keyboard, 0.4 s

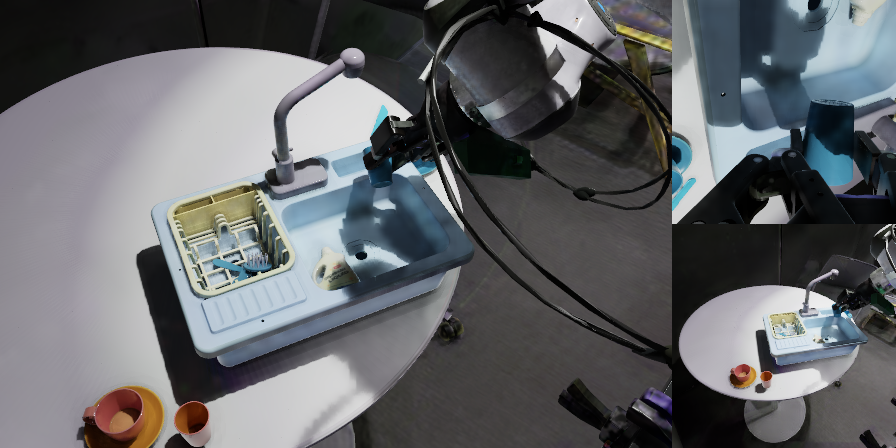R 66 621 651, -61 78 15, -75 -51 -42, 38. Camera 772, 0 76 65, 100 0 0

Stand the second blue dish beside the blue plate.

> d41 r5 w27 i7 q6 j3 x38
